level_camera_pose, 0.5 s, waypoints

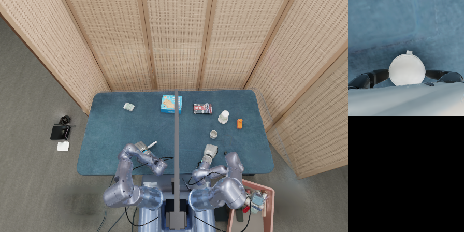R 233 1290 389, 0 100 -1, 27 1 96, 52, tips -4 93 122, -14 136 139, -23 79 97, -35 84 75, -51 82 66. L -229 1286 416, 10 99 9, -63 0 78, 14, tips -3 95 113, 14 115 138, 21 81 92, 35 87 77, 51 83 66. Camera 1319, -1 88 48, 100 1 0
R558823347500600499527501596052t500500500i500500500m500500500r500500500l500500500 L443822354510599509437500578014t500500500i500500500m500500500r500500500l500500500

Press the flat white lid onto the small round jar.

R567811373500600500533500594030 L443822354510599509437500578000
